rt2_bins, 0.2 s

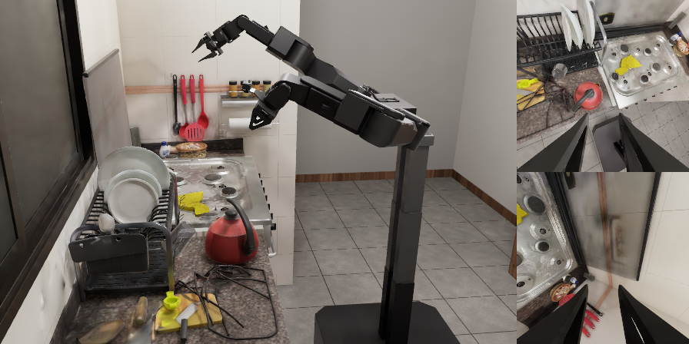R 822 -289 586, 81 -13 -58, 57 -10 82, 40. L 635 271 445, 53 -37 -76, -32 -92 22, 40. Base. Camera 754 1848 858, -8 -94 -34, -100 8 0

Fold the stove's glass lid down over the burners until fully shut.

0 128 128 128 128 128 128 154 128 128 128 128 128 128 153 136 127 128
